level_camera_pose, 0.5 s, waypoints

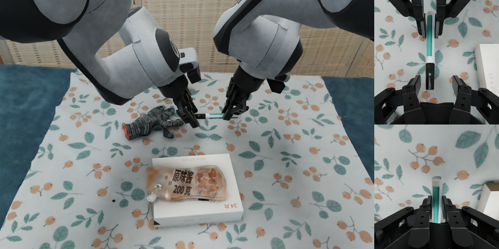R 137 594 648, -31 95 -2, 7 0 -100, 15. L 39 595 630, 46 89 0, 6 -3 -100, 51. Camera 679, 3 71 71, 100 -4 0
R534648412469595498507500400015 L510649408546589500506497400051

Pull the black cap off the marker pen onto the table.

R534649412469595497507500400000 L511650410547588503506500400051
